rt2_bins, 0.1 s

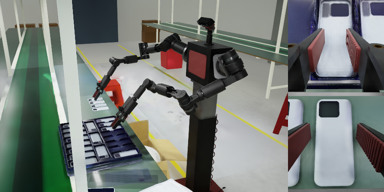R 647 -621 19, 58 0 -82, -1 -100 -1, 63. L 643 48 56, 65 0 -76, 0 -100 1, 31. Camera 1025 1675 871, -32 -88 -34, -94 34 0

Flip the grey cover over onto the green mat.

0 128 128 133 128 128 128 48 129 128 132 128 128 128 146
